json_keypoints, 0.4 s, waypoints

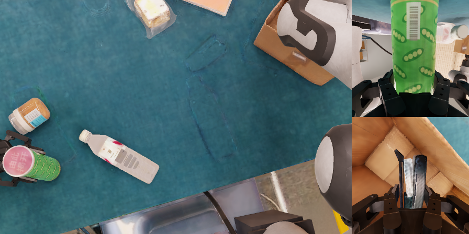R 520 -425 99, -1 -1 -100, -10 -100 1, 40. L 334 323 110, -43 -90 -1, 90 -43 -4, 58. Camera 215 -5 1077, 17 -4 -98, -20 -98 0
{"right": {"points": [521.1, -424.3, 218.6, 523.2, -395.4, 98.3, 517.2, -455.4, 98.9]}, "left": {"points": [385.2, 431.5, 110.9, 369.3, 306.4, 108.2, 298.7, 339.6, 111.6]}}

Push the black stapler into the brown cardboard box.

{"right": {"points": [525.4, -429.2, 177.9, 525.1, -418.6, 57.9, 523.5, -439.0, 57.9]}, "left": {"points": [378.1, 431.1, 110.2, 347.2, 313.6, 108.8, 312.4, 328.9, 108.9]}}
